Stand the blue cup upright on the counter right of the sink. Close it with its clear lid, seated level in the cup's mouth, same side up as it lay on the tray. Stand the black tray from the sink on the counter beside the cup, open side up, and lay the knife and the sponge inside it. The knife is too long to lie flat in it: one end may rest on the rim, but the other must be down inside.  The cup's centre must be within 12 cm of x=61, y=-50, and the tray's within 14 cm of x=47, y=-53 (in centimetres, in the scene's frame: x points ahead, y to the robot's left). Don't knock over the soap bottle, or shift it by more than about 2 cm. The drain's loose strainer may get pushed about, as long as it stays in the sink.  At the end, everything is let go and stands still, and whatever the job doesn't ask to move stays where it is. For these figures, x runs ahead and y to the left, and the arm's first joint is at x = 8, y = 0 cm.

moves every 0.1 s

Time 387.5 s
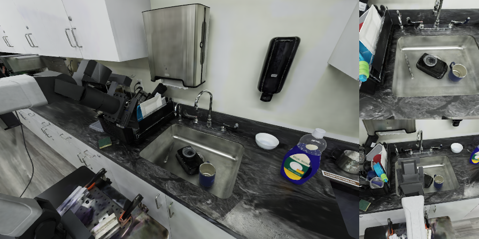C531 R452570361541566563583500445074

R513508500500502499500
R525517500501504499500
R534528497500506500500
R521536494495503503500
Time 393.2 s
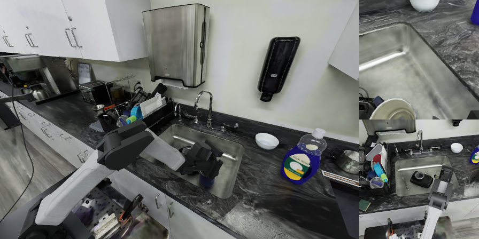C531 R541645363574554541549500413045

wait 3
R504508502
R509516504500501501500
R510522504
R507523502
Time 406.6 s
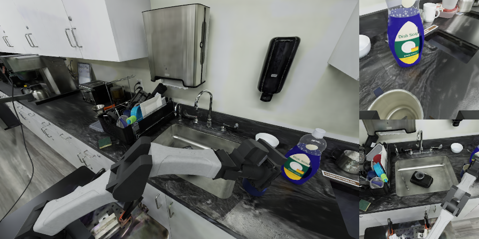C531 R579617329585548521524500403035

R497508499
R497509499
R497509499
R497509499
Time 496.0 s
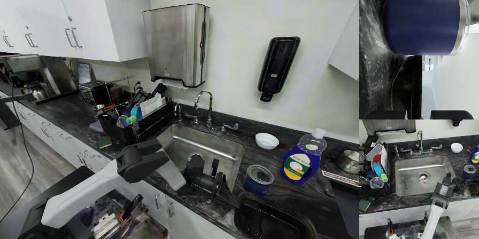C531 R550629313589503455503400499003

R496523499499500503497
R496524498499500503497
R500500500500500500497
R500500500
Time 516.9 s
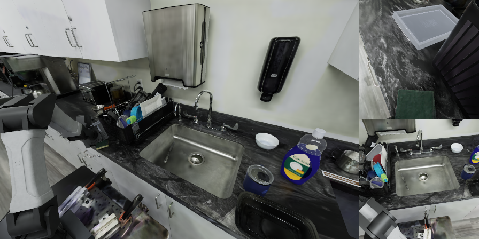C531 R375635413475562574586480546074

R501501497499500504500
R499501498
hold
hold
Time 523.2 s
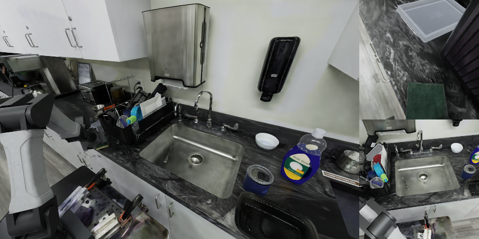C531 R373637409473566570588487546074

R494492508503500499500
R494492508
R496493506
R499496504
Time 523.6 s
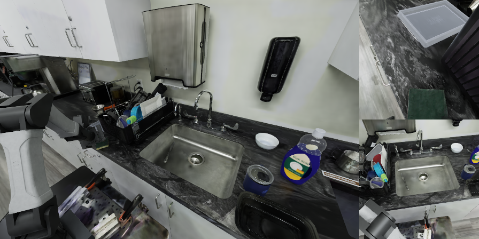C531 R371636411473565571588486546074

R501499502
R500499501
R500499500
hold
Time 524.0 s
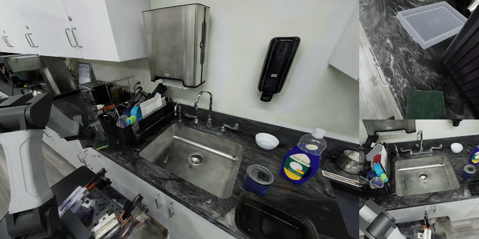C531 R371635411474564572588485545074

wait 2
R503501500501500501500
R506501502
R509501502502500501500
R510503501502499501500
R511505499
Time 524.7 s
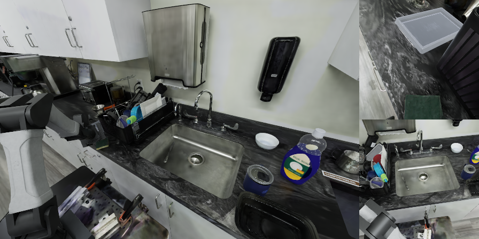C531 R372633413474561575588484544074

R513508496
R513510494500498500500
R510510494
R508512491
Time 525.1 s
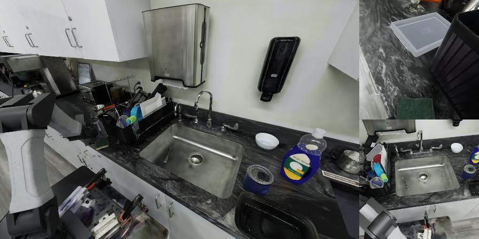C531 R374632415474558577589484543074

R506514489497498499500
R505514489497498499500
R505513489497498499500
R505511491497498499500
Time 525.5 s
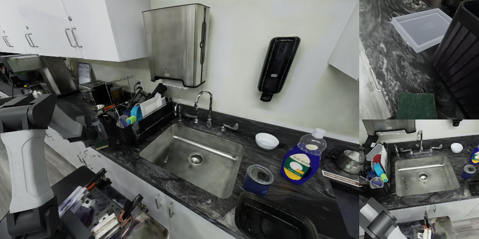C531 R375635413473560575588484544074

R503505496
R501501499
hold
hold
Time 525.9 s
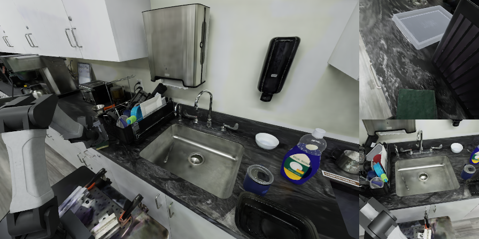C531 R375636413472561575588484545074

R501506497498500500500
R501511496497501500500
R501515495496501499500
R502512496497501499500
R501509496
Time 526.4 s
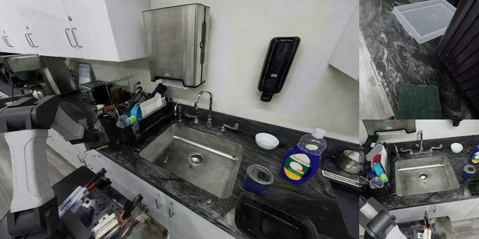C531 R376639411473563573588485546074

R501508497498501500500
R501509497
R501510497498501500500
R501509497498501500500
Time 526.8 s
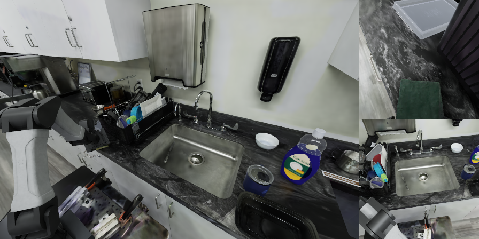C531 R376641410473564572587485546074

R501508498
R501508498
R501508498
R501508497497501500481
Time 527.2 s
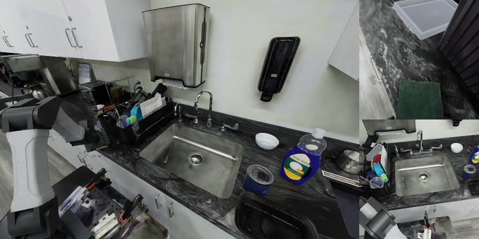C531 R375641410472564572587485547070

R501508497497501500481
R502508498497502500489
R500500500500500500495
R500500500500500500495
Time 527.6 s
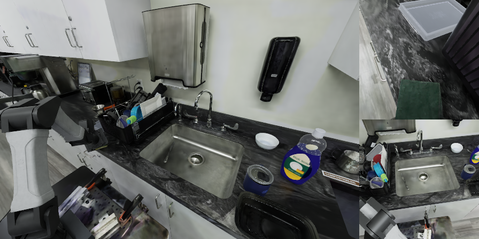C531 R374641410470563571586485550061

R500501500500500500495
R500501500500500500505
R498491500502500501500
R496481501504500501500
R495466501506500502500
R495452501508501502500
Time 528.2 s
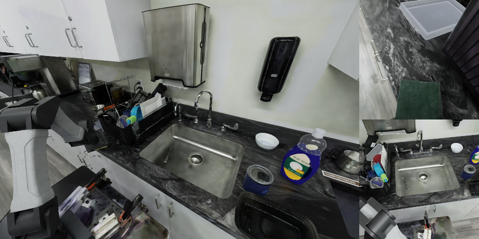C531 R375640409470563571585485550061

R500436489506501502500
R504427477504501501500
R515428467503505501500
R524434466503509501500
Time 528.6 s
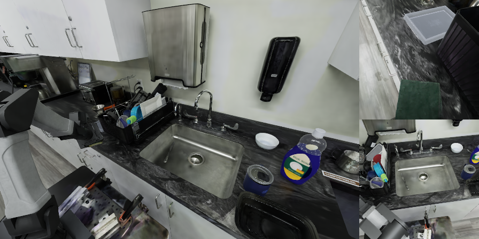C531 R377623398470565570585485550061

R531450471503514502500
R537463479504518502500
R540472483503520502500
R542478482503521502500
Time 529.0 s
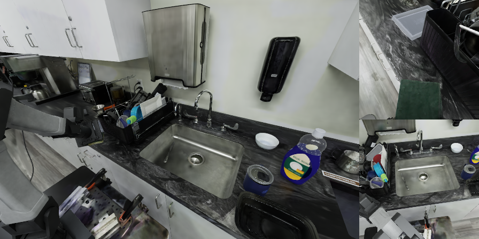C531 R388615389479564574592486538061

R543477484504522502500
R539478486505521502500
R539478486505522502500
R541479485504522502500
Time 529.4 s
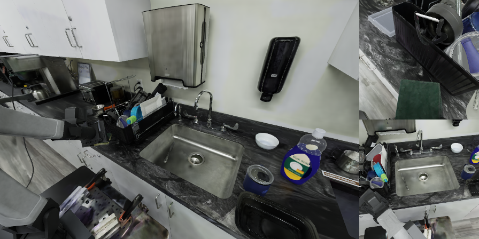C531 R400611384493563577597487520061

R539480485504521502500
R540479485505522501500
R540480484505522501500
R539481484505521501500
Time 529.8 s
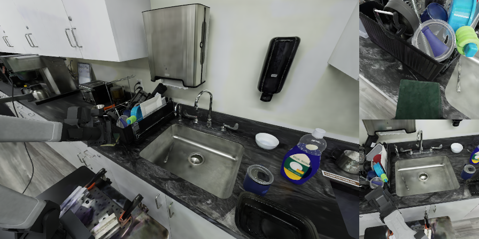C531 R412608379508562578599487500061

R540481484505521502500
R541482482504521502500
R538482483504520501500
R538482483505520501500
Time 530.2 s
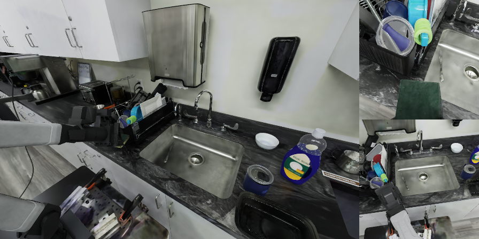C531 R425605373522562576598489481061

R539482482505521501500
R538483482505520501500
R539484481505520501500
R539484481505520500500
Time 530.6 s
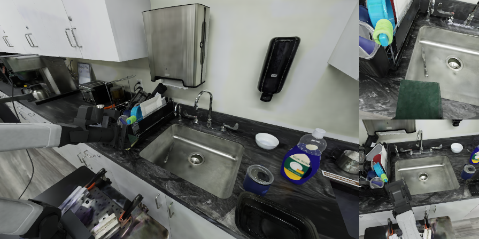C531 R437603368535561571592491462061

R539484480505520500500
R539483480505519500500
R540483480506519500500
R541481481506519499500
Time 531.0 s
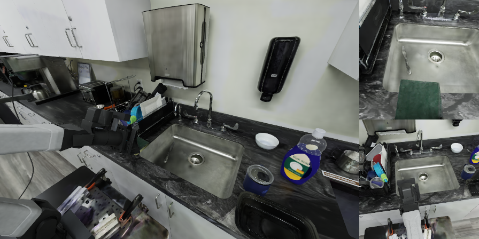C531 R450603360547561563583492445061

R541480482506519499500
R542479483507518498500
R544478484507518498500
R533479492507514498500
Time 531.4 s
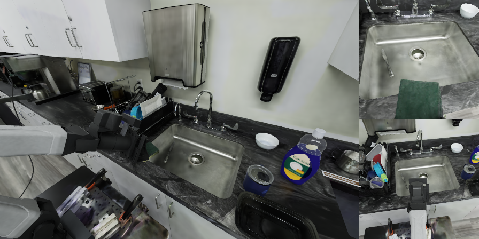C531 R462603352558561554572493431061

R534478494507513497500
R538478493507514497500
R545477488507516497500
R535478493507512496500
